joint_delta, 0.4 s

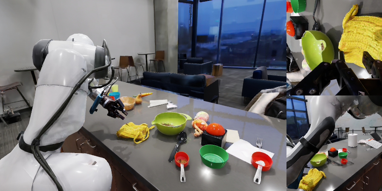R joints 39 32 21 -95 -53 89 51, 471 365 125, 37 -69 -62, -25 57 -78, 38. Camera -34 -334 537, 66 68 -32, 71 -71 -6

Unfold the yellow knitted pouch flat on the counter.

R565596499628478412484499
